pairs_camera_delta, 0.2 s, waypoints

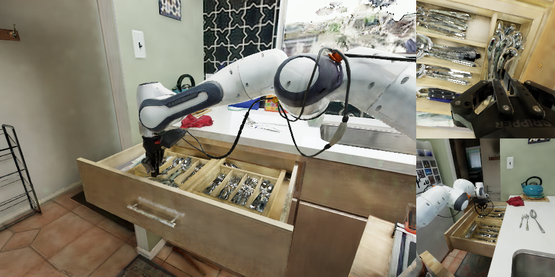R -208 136 791, -3 93 36, -28 34 -90, 16. Camera 298, 0 -94 -34

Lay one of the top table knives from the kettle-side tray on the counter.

position x=+16 y=-63 z=-25 rotation rx=-0.5 ry=+1.0 rz=+0.1 grip=-16
